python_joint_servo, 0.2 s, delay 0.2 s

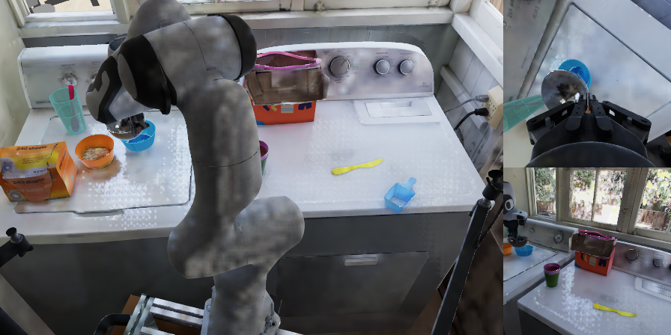R joints 35 13 12 -129 -1 155 35, 408 442 130, 14 20 -97, -53 -81 -25, 4. Camera -413 -142 959, 66 18 -73, 25 -97 -1
arm.servo_j([0.605, 0.221, 0.212, -2.247, -0.011, 2.709, 0.609])
arm.gripper.move(0.004)

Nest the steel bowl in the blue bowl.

arm.servo_j([0.569, 0.298, 0.202, -2.221, -0.009, 2.757, 0.557])
arm.gripper.move(0.000)
